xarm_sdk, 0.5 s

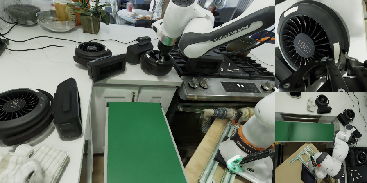R 525 -14 123, 26 -38 -89, -51 73 -46, 19. Camera 180 637 486, 44 -64 -63, -74 -66 15
arm.set_servo_cartesian([524.6, -13.6, 123.3, -152.6, -0.2, -145.1])
arm.set_gripper_position(183)

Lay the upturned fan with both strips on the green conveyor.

arm.set_servo_cartesian([531.6, -7.9, 158.1, -154.5, -3.3, -140.0])
arm.set_gripper_position(559)
